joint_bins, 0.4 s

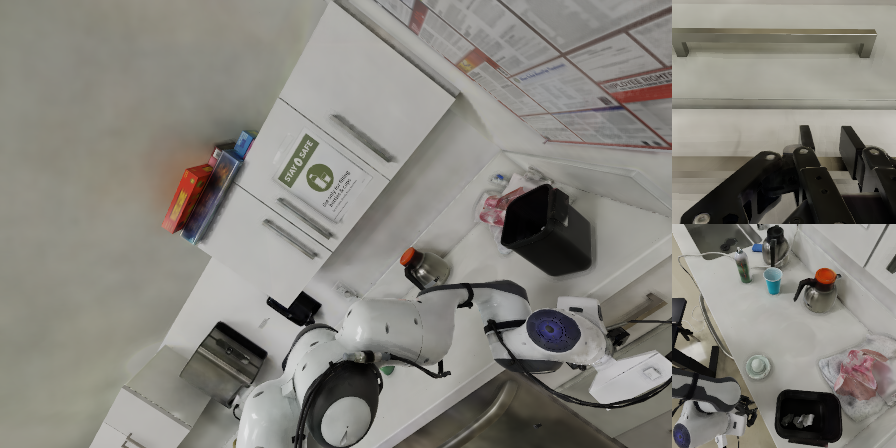R joints -43 58 13 -98 54 161 -117, 593 -308 -127, 44 23 -87, -46 89 0, 26. Camera 108 -664 597, 66 75 -7, 40 -43 -81

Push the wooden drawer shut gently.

128 128 128 128 128 128 128 76
